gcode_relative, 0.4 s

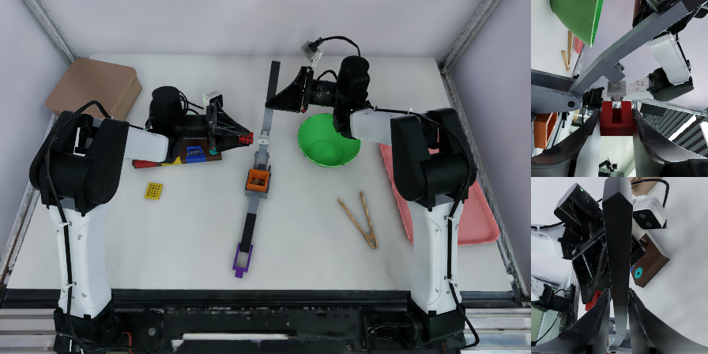R 488 -22 138, 18 98 -1, 59 -12 -80, 12. L 410 42 110, 7 -100 -7, 28 -5 96, 27. Camera 1 4 715, 44 -2 -90, 0 -100 2

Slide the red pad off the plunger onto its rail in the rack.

T1 G91 G1 X0.0 Y0.0 Z0.0 A0.0 B0.0 C0.0 S0.0
T2 G91 G1 X0.0 Y0.3 Z-0.3 A0.0 B0.0 C0.0 S18.1
